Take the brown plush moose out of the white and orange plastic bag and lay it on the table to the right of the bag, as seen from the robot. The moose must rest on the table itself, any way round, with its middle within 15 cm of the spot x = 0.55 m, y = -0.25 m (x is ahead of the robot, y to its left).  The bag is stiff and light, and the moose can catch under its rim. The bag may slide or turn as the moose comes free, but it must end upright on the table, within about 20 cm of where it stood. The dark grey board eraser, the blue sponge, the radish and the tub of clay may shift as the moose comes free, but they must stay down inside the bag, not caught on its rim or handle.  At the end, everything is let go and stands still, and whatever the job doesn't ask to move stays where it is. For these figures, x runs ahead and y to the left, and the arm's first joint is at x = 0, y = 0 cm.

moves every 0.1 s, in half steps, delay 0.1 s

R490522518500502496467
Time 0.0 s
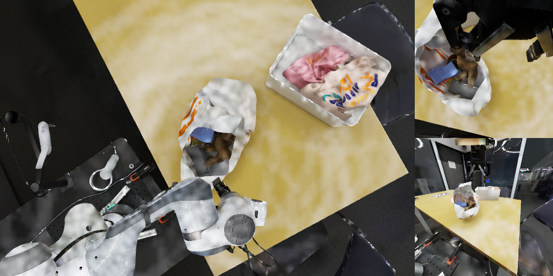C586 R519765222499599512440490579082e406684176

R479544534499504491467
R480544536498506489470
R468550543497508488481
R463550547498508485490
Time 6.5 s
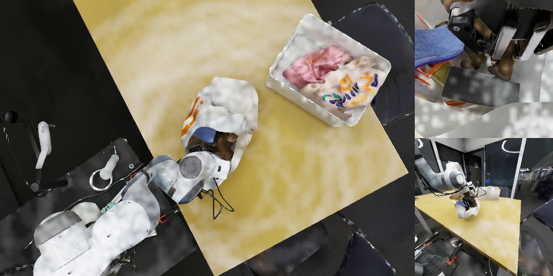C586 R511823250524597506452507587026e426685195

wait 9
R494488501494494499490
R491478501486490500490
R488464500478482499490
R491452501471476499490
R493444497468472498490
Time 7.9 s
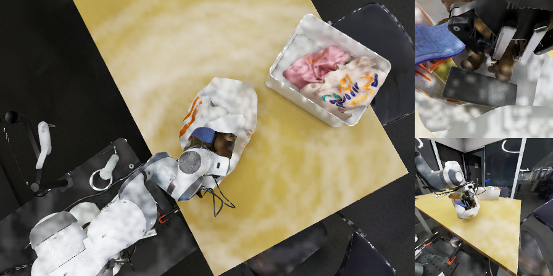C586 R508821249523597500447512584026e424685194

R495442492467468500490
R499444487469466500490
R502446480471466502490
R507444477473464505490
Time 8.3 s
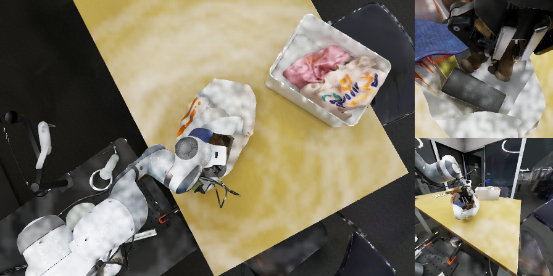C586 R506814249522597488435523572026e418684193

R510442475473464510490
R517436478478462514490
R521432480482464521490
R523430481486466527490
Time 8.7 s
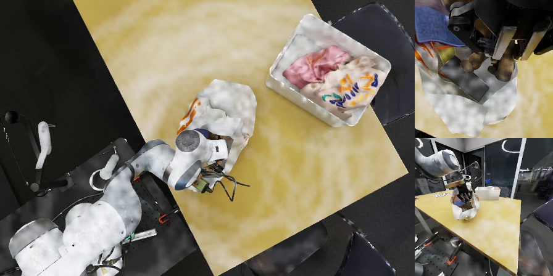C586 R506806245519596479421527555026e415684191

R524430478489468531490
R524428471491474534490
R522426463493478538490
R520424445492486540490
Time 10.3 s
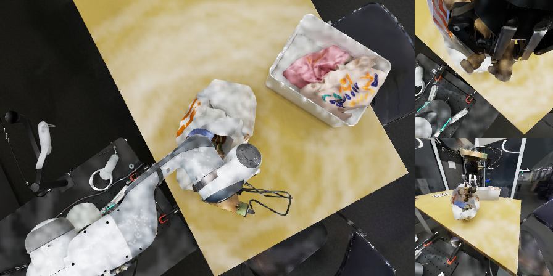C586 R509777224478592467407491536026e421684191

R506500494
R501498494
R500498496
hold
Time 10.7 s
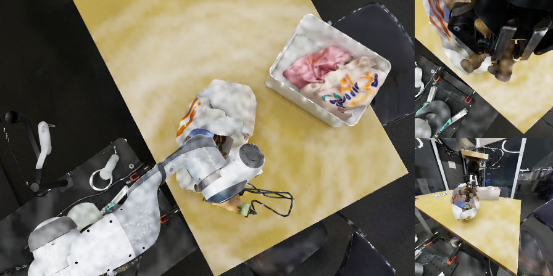C586 R510778223478592467408491537025e423684191

hold
hold
hold
hold
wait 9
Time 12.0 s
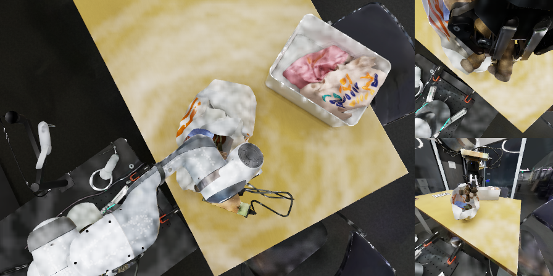C586 R510777223478592466408492537025e422684191

hold
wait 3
R528502485501500497490
R555504471500500496490
R556504472
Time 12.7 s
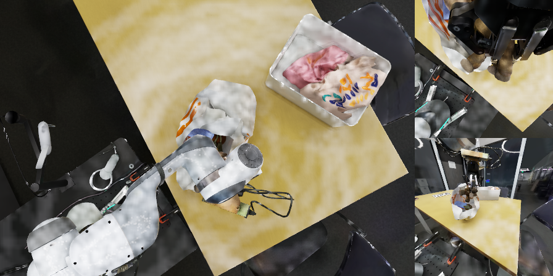C586 R510777222479592466408493537025e422684191

R573510469500498493490
R586518468501496490490
R600524464500496488490
R602534460500496488490
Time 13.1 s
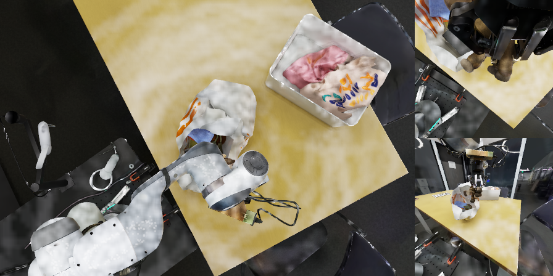C586 R518778216484592465408498539025e424685191

R604540459498496489490
R602546460498496489490
R600552464498496489490
R598558465498496489490
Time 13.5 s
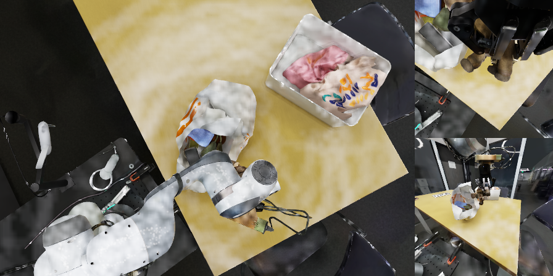C586 R532783208491593463408507539025e430686192

R595562464497496488490
R591568464497496488490
R588572467496496486490
R583576467496498486490
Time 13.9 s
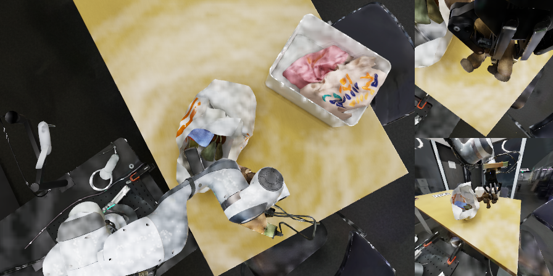C586 R541791203497592462408513537025e436688193

R578582470496500486490
R570588473496500486490
R564588474496500486490
R549570481498500489490
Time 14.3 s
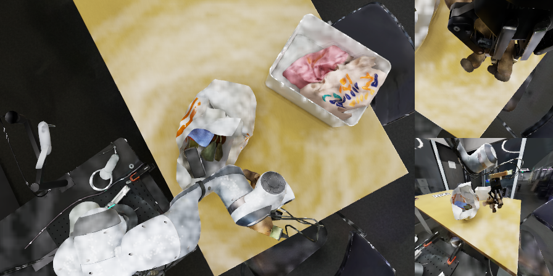C586 R552803198505591460409521536025e443691195

R538562486499502494490
R532554487
R530550488
R529546489
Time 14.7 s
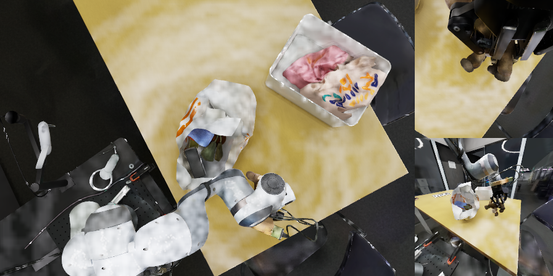C586 R554810197507591459410523536025e448693196

R530542491
R528536492
R526532493
R526530493
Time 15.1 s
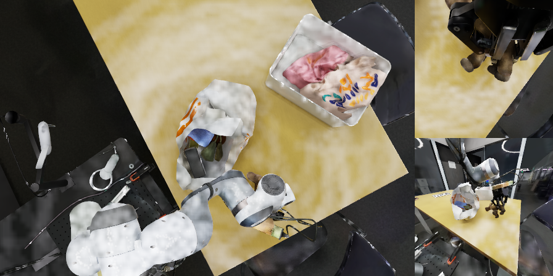C586 R555814196506591459410523537025e450695197

R525524494
R525524494
R525526494
R525522494
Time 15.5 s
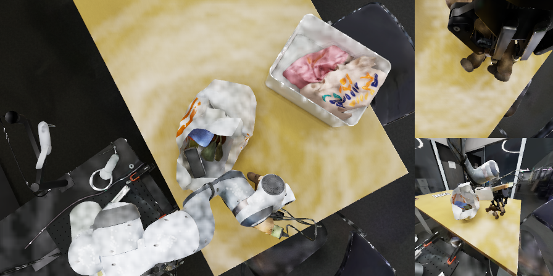C586 R556816196506591459410523537025e451696197

R524518492
R522514493
R522514493
R522514493
R522514493
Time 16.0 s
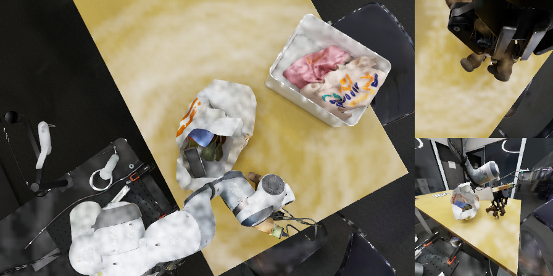C586 R556817196507591459410523537025e452696197

R518514496
R512512497
R507510500
R503508501
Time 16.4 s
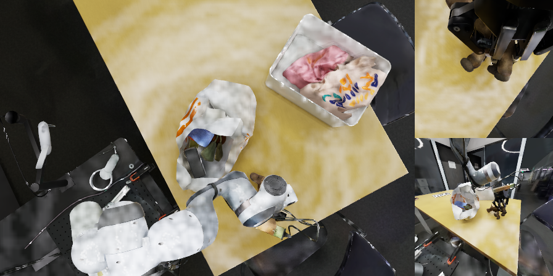C586 R559818195507591459410524537025e454697198

R498508501
R497508502
R497506502
R497508502500500500530
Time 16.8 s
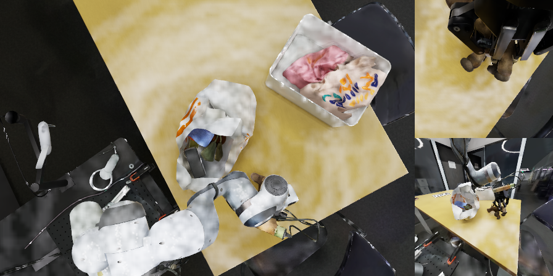C586 R559818195507591459410524537025e454697198

R497508502500500500530
R497506502500500500530
R494504501500500500522
R496494500500500500513
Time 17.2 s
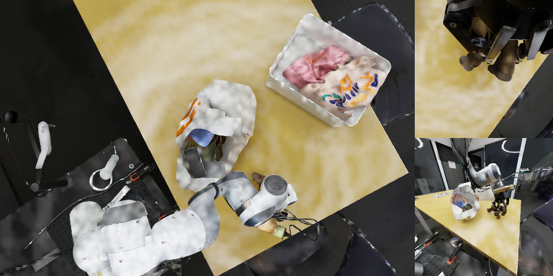C586 R559820195507591459410524537047e455698198

R496490500
R496488500
R496488500
R496488500
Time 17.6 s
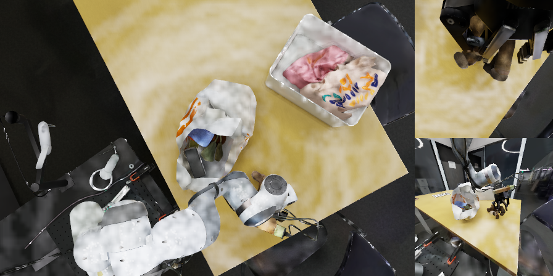C586 R559820195507591459410524537055e455698198

R496490500
R493494500
R492498498
R492500498
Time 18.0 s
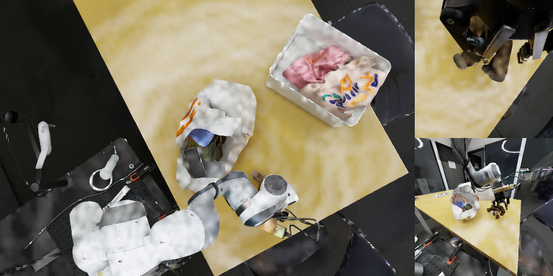C586 R560819196508591459410524537055e454698198

R490480504499500503508
R490458511499500503508
R491422520499500503525
R490394530501498502519
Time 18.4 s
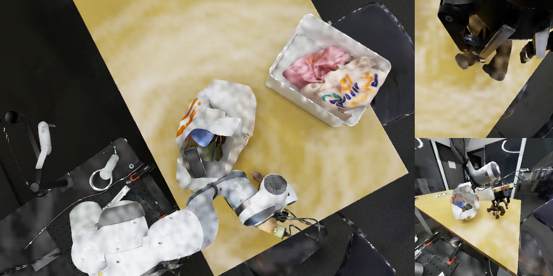C586 R559816196508591458410524537065e453696198

R493372538501498502516
R491362543504498502507
R493402535505498504500
R496446524503498505500
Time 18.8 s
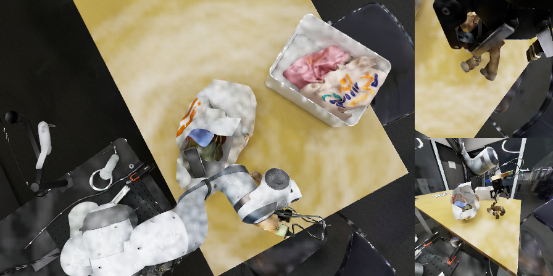C586 R558798200509590458411526537082e446692197

R500486512503498505500
R503508508503498508500
R505512508503498508500
R505510508504498507500
